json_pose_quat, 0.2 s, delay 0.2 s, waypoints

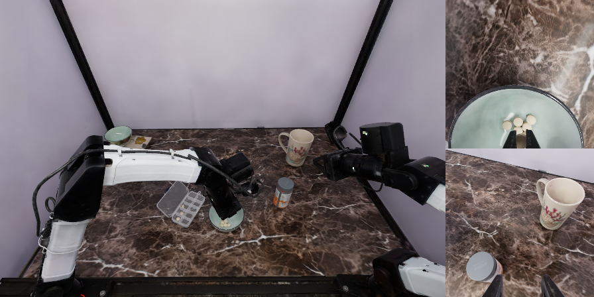R 278 -291 218, 76 31 -57, 37 -93 -1, 37. L 205 -17 66, 12 -22 -97, -89 -45 -1, 10. Camera -176 -1 655, 76 0 -65, 0 -100 -1
{"right": {"position": [0.278, -0.291, 0.218], "rotation": [0.091, -0.870, -0.163, -0.456], "gripper": 0.037}, "left": {"position": [0.205, -0.017, 0.066], "rotation": [0.060, 0.845, -0.520, 0.109], "gripper": 0.010}}

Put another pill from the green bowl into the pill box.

{"right": {"rotation": [0.090, -0.870, -0.163, -0.456], "gripper": 0.036}, "left": {"position": [0.204, -0.012, 0.103], "rotation": [0.068, 0.811, -0.573, 0.096], "gripper": 0.007}}
